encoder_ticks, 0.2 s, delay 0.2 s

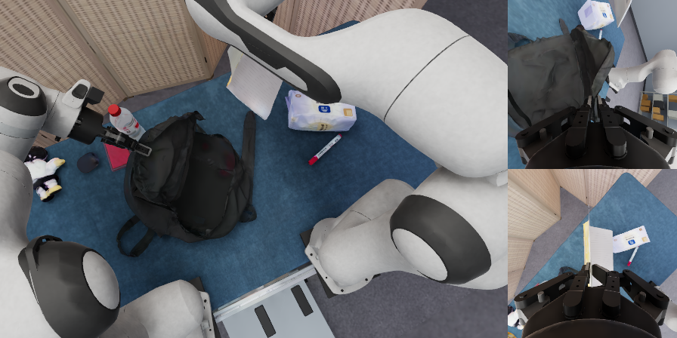R joints 22 -16 -8 -114 -11 103 16, 491 -178 459, 12 -12 -98, -71 -71 0, 7. L joints 6 -3 0 -128 -34 87 19, 379 149 297, -45 -61 -66, -54 -40 74, 8. Camera 26 0 1036, 26 -11 -96, -38 -92 0
2298,1862,1955,750,1921,3218,2230,7,2119,2011,2048,588,1665,3043,2269,8

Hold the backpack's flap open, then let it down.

2311,1766,2007,641,1939,3247,2303,0,2159,2184,2075,739,1631,2889,2323,0
